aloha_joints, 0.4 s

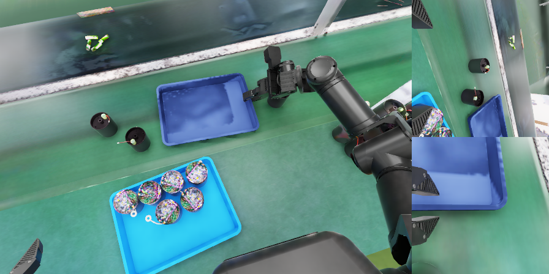R joints -51 -40 37 -68 -106 62 -41, 594 -260 45, 36 21 -91, -8 -96 -26, 33. L joints 37 26 82 -146 25 66 -74, 268 462 269, 76 -28 -59, -36 -93 -2, 108. Camera 170 51 792, 37 -11 -92, -27 -96 0
[0.644, 0.460, 1.432, -2.540, 0.434, 1.146, -1.287, 1.00, -0.884, -0.706, 0.652, -1.182, -1.848, 1.075, -0.709, 0.31]

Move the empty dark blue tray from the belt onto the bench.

[0.644, 0.460, 1.432, -2.540, 0.434, 1.146, -1.287, 1.00, -0.867, -0.694, 0.662, -1.173, -1.811, 1.055, -0.674, 0.00]
